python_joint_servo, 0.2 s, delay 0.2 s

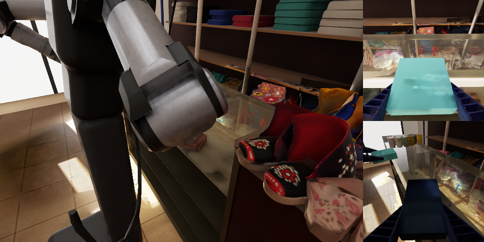R joints 1 -63 46 -142 -15 9 -76, 242 2 284, 46 86 -22, 88 -47 0, 61. L joints 72 41 1 -140 47 -22 106, 213 327 284, 97 -4 -24, -5 -100 0, 90. Camera -163 -675 553, 50 72 -49, 82 -57 0
right.servo_j([0.010, -1.091, 0.799, -2.473, -0.264, 0.165, -1.334])
right.gripper.move(0.061)
left.servo_j([1.259, 0.718, 0.021, -2.446, 0.813, -0.378, 1.848])
left.gripper.move(0.090)

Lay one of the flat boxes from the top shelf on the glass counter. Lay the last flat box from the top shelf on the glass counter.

right.servo_j([-0.209, -1.082, 0.895, -2.410, -0.351, 0.195, -1.311])
right.gripper.move(0.020)
left.servo_j([1.180, 0.655, 0.057, -2.474, 0.859, -0.239, 1.882])
left.gripper.move(0.050)
